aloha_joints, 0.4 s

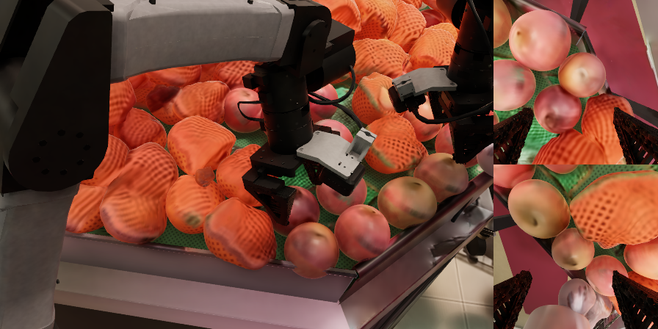R joints 4 115 98 -83 3 -88, 341 -259 115, -17 -6 -98, 98 2 -17, 94. L joints -45 120 99 -73 20 76, 235 -36 94, -29 -19 -94, -83 53 15, 94. Camera -77 -1 548, 63 7 -78, 8 -100 -3
[-0.787, 2.097, 1.734, -1.275, 0.341, 1.333, 1.00, 0.064, 2.007, 1.708, -1.442, 0.053, -1.536, 1.00]

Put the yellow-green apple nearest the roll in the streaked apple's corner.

[-0.794, 2.111, 1.753, -1.321, 0.382, 1.347, 1.00, 0.064, 2.007, 1.708, -1.442, 0.053, -1.536, 1.00]
